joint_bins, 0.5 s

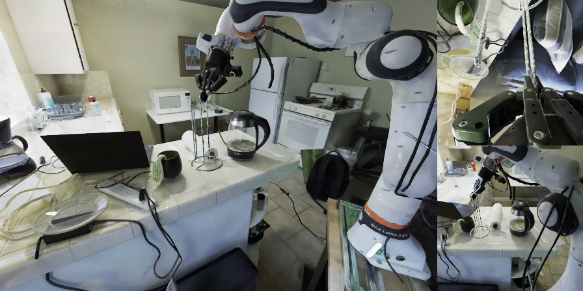R joints -19 14 24 -77 30 93 -82, 627 167 668, 1 59 -81, -100 6 3, 5. Camera 269 674 771, 46 -79 -42, -86 -51 1

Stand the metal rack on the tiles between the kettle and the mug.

127 125 128 101 131 148 116 1
